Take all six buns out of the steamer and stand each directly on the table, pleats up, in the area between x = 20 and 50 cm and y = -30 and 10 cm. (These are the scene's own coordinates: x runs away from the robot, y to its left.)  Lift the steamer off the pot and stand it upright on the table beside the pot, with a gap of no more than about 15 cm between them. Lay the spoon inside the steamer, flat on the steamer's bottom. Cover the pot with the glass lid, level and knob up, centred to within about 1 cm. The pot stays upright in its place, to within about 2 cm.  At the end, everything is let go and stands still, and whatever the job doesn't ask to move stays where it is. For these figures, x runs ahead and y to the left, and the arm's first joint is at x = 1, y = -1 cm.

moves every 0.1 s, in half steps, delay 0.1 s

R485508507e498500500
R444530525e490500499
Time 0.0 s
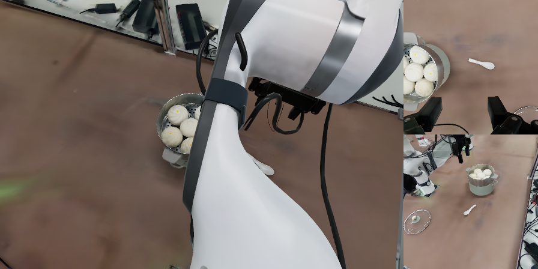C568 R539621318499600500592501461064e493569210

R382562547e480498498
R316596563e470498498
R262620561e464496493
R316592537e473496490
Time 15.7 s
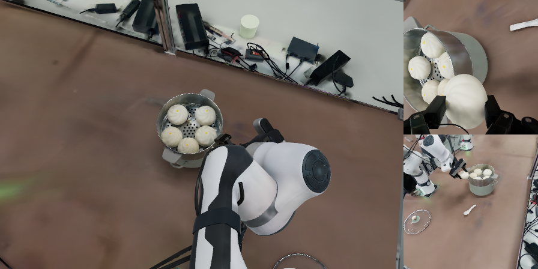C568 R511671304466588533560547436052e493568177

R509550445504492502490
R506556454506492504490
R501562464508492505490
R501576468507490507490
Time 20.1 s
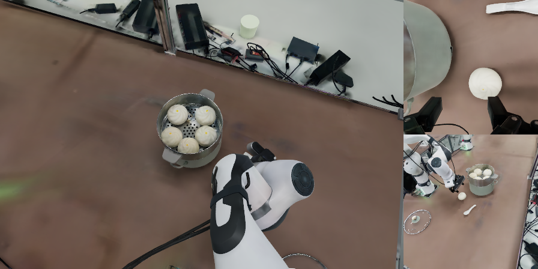C568 R515699293468593517574536444064e497567193

R471348538478498454500
R465368561476498452500
R459388579472498450500
R465416583474500452500
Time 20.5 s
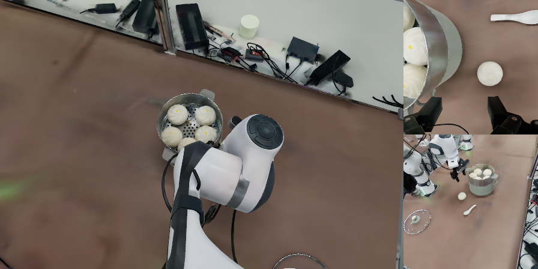C568 R507678298486599505579514440064e493567186

R469440588474500456500
R475456590475498458500
R492474570483498468500
R492470572485498469500
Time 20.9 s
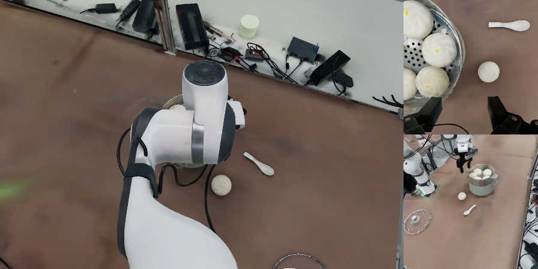C568 R498669308504600492579492440064e488567198

R488462571485498467500
R480450577483498464500
R482456567488498471500
R482460569488498471500
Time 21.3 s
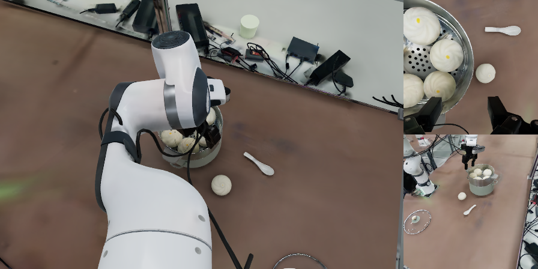C568 R493665316515597482577477441064e485569212

R489464565490498473500
R493464562490498473500
R491464559492498475500
R496468552494498477500
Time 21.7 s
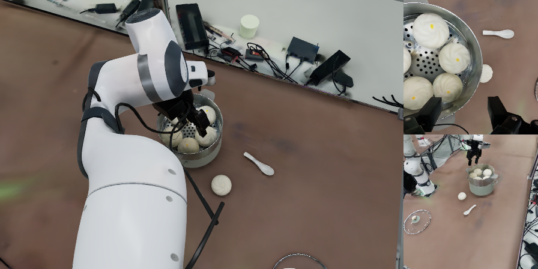C568 R488662323523594475575466443064e481573223

R500470544496498480500
R503472538497496482500
R505472535499496484500
R505470533501496484500
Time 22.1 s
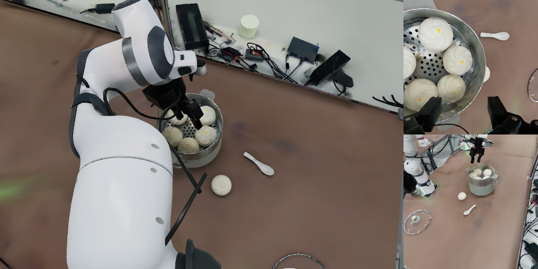C568 R486661327529591471573460445064e478577231

R506470531501498484500
R506472531499498484500
R506474529501498486500
R510478525501498486500
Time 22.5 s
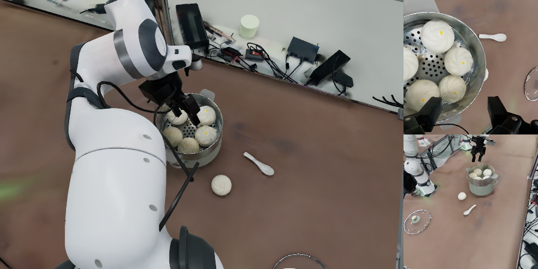C568 R484659329531590470572456445064e476579234

R512480521503496488500
R515480517503496490500
R515480515505496490500
R515478513505496490500
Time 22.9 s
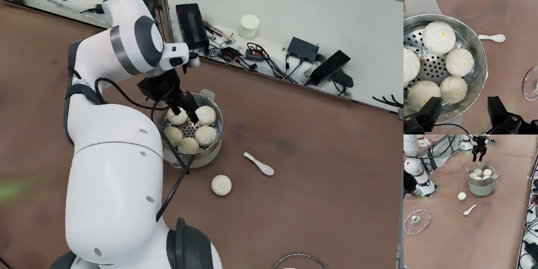C568 R484659331533589469571455446064e475581237

R511482511503498492500
R508488505
R504496502
R504502502
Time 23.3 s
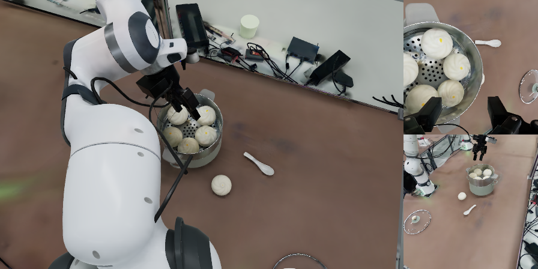C568 R485656332537588471570453446064e475581237

R504504500
R502504500
hold
hold
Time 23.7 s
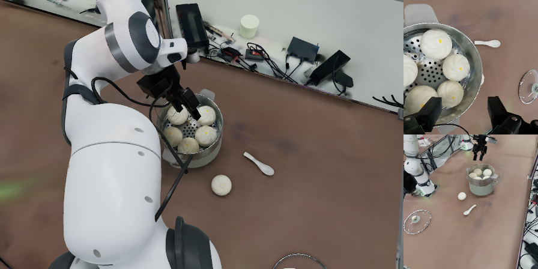C568 R485657332537588470569453446064e475581237

hold
hold
hold
Re500498498
Re500498498
Re500498498
Re500498498
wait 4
R508530501
R518558503498500498500
R520568504
R526586504498500496500
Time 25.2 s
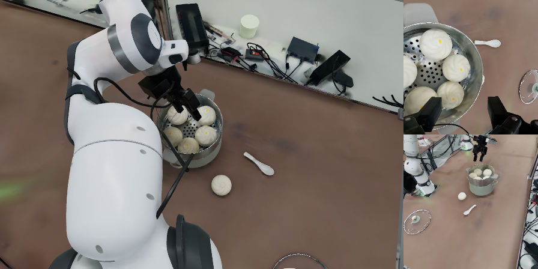C568 R486659332537588470569452446064e475582238

R530594504498498494500
R528584502
R530586500498498494500
R528580500
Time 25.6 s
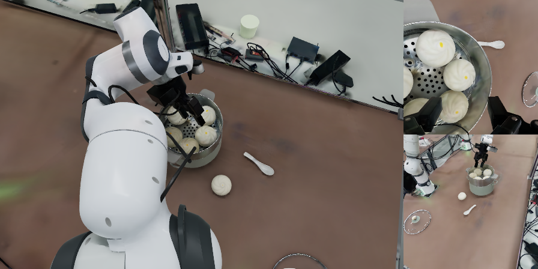C568 R489672333539586468568449447064e475584241

R528574500
R524556500
R522548498
R520540498
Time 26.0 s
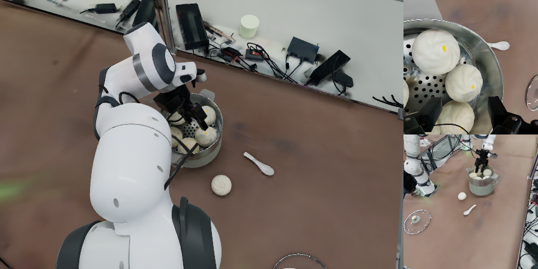C568 R492682333540585466568448448064e475586244

R518536497
R518532497
R518530497
R518528497
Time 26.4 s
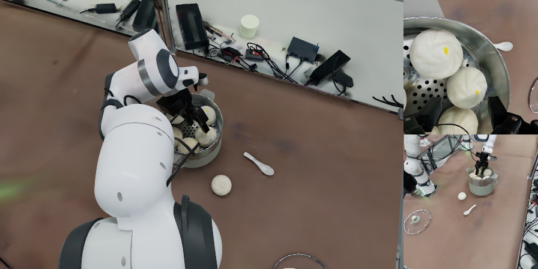C568 R493687333539586466568448448064e475587245

R518526497
R516526497
R516524497502498496500
R514518497
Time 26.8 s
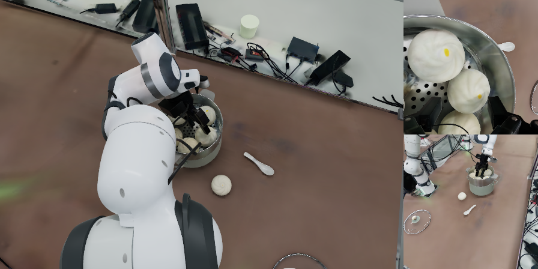C568 R494690333540586466568448448064e476587245

R514512497
R512508499
R510506499
R510506499
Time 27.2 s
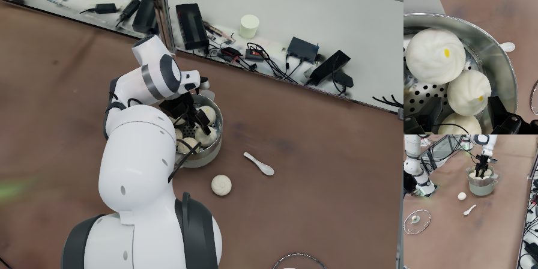C568 R494691333540585466567448448064e475588246

R510506499
R510504497
R506502495
R502498494
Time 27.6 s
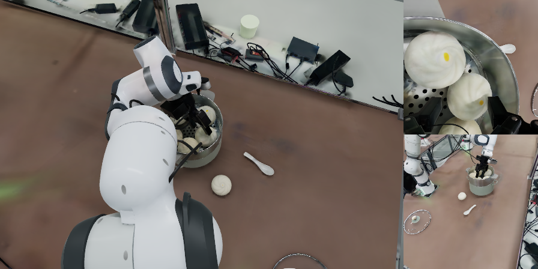C568 R496692333541585467567448448064e476588246

R498494494
R496492496
R496490496
R498492496
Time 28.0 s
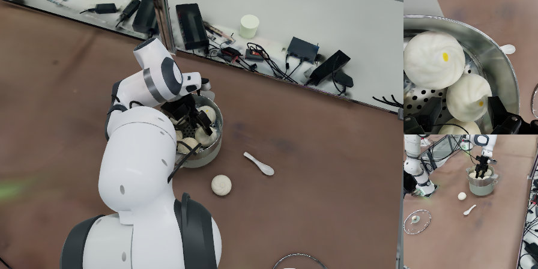C568 R496693333541585468567447448064e475588245

R500496496
hold
hold
hold
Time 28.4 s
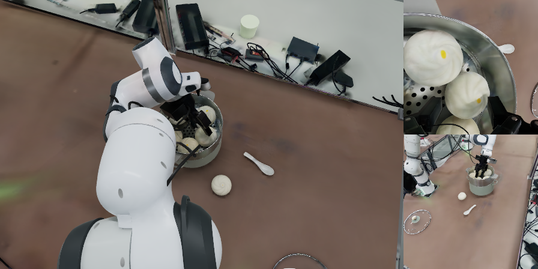C568 R496691332541585468567448448064e475587244

hold
R500502504
R500502504
R500502504
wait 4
R502508500
R506514497498500498500
R506514497
R508518495
R508520495
R508520495
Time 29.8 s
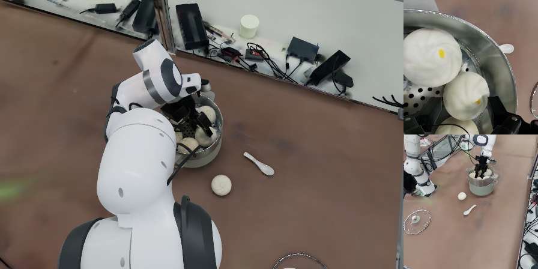C568 R496693332542585467567447448064e475587244

R510520495
R510520495
R510520497
R508518497
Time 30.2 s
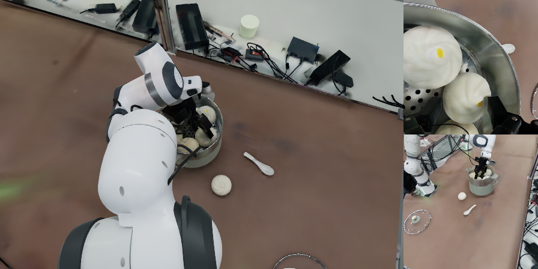C568 R497695331542585467567447448064e475587245

R508514499
R506510500
R506508500
R506508500
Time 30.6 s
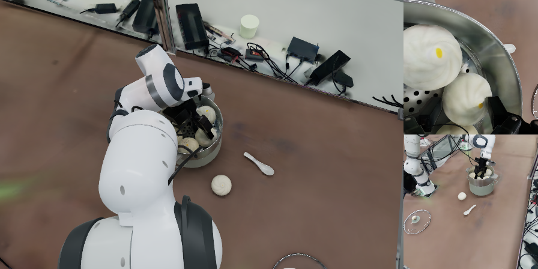C568 R497696331542585467567447448064e475587245

R506508500
R506508500
R504506500
R502504500
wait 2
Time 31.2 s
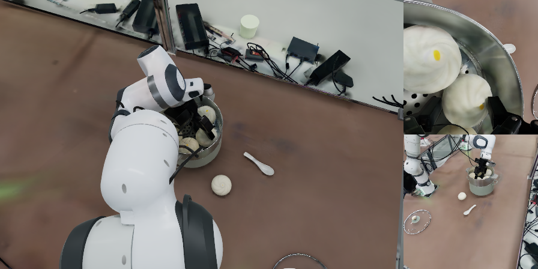C568 R498697330542585467567447448064e476587245

hold
R498500502500500502460
R498500502500500502460
R498500502500500502460
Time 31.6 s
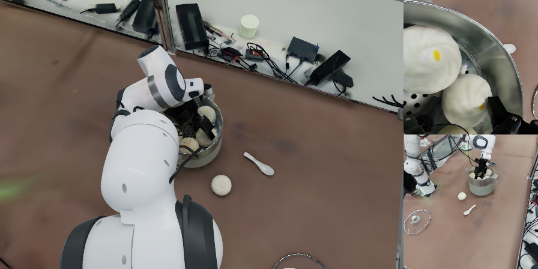C568 R498697331542584467567446448061e476587245

R498500502500500502460
R498500502500500502460
R498500502500500502460
hold
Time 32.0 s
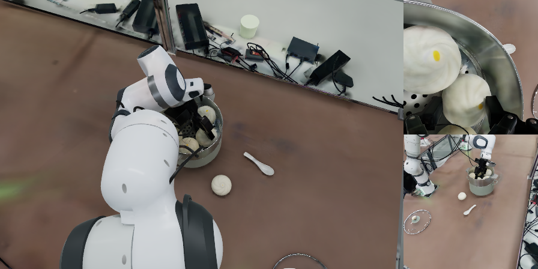C568 R498696331542585467567447448058e476587245

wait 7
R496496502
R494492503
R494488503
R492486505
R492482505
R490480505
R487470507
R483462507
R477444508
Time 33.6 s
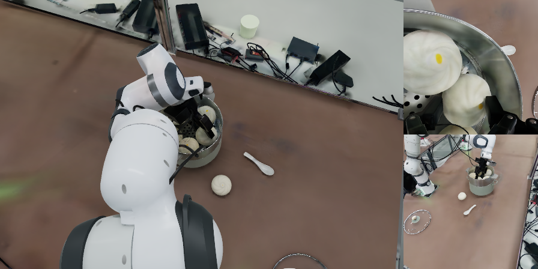C568 R498695332542585468567447447058e476587245

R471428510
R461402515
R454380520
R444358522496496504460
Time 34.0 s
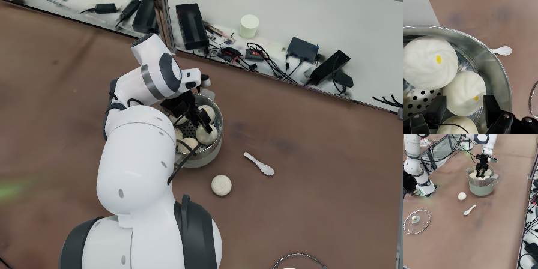C568 R496687335542585468566447447050e475587245

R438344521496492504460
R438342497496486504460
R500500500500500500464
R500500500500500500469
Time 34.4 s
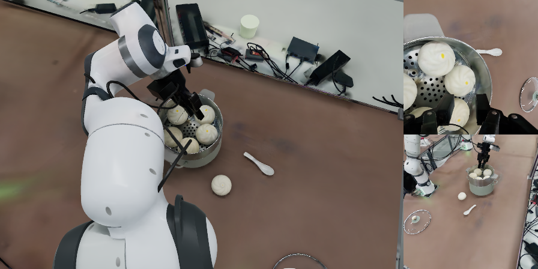C568 R489668339543585470567448447028e474587245

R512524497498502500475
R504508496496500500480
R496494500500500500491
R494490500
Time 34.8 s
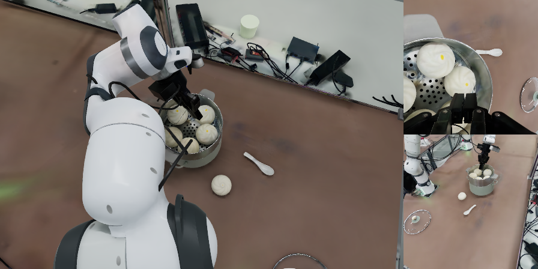C568 R491671338543585469566447447000e474587245

R494490500
R500520494498500502540
R509548489496500504540
R515570485496500504540
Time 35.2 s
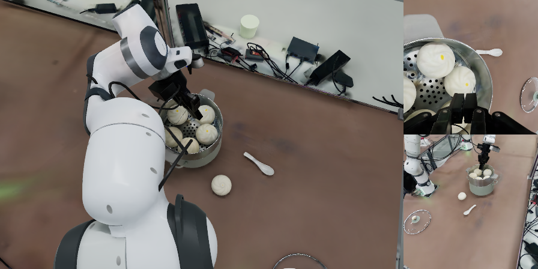C568 R491671338543585469566447447005e474587245

R515570485494500505540
R515568483496502506540
R511558485496502506538
R507550487498502504529
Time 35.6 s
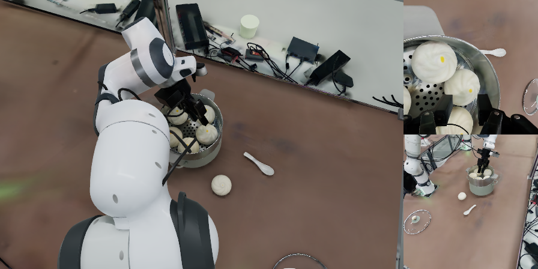C568 R494680337543584468567446448040e474588246

R503544486500502504520
R501538486500502504512
R501532486
R501528488
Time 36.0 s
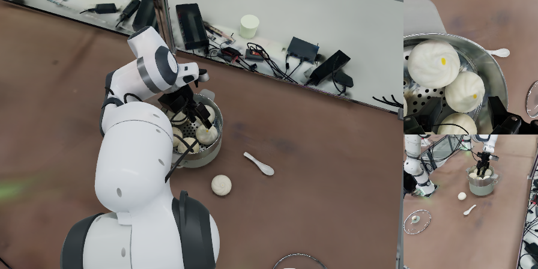C568 R495686336543584468567446449064e475589246

R503526488
R503524490
R503524490
R501520490
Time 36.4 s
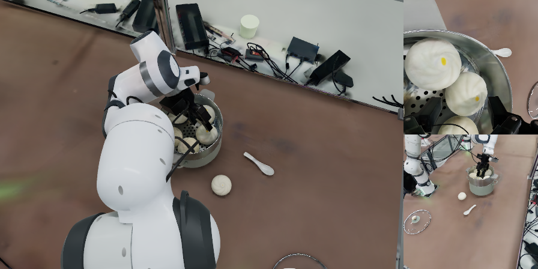C568 R496689336543584468567446449064e475589246

R499514492
R498510494
R498508494
R498508494
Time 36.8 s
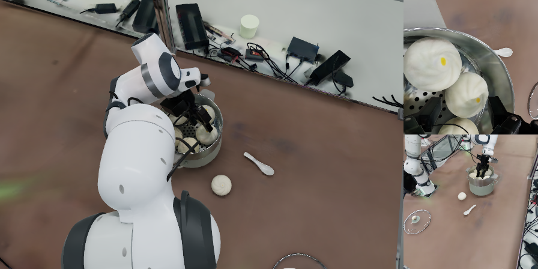C568 R496690335543584468567446449064e475589247

R498508494
R498508494
R496506496
R494504496
R494502498
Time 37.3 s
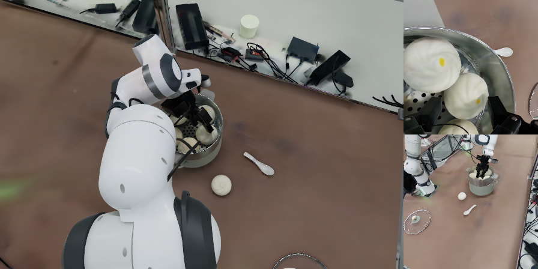C568 R497691335543584467567446449064e475589247

R494500498
R494500500
hold
hold
